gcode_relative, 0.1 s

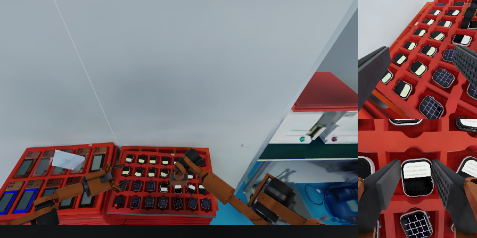R 437 8 -1, 19 3 -98, -2 -100 -3, 38. L 433 250 156, 57 -59 -56, -81 -49 -31, 72. Base. Camera 55 1 926, 69 0 -72, 0 -100 0

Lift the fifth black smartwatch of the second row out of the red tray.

T1 G91 G1 X-0.2 Y0.9 Z0.1 A0.0 B0.0 C0.0 S33.9
